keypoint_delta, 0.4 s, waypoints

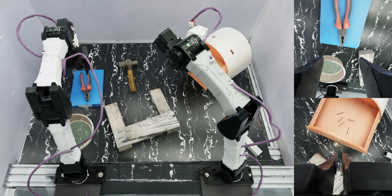R 168 649 537, 46 59 66, 86 -9 -51, 11. L -301 758 572, -7 96 27, 97 1 23, 72. Camera 944, 0 86 50, 100 0 0

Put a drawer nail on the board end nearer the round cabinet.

R572479521420564445419560479 L500500500504500501496500499
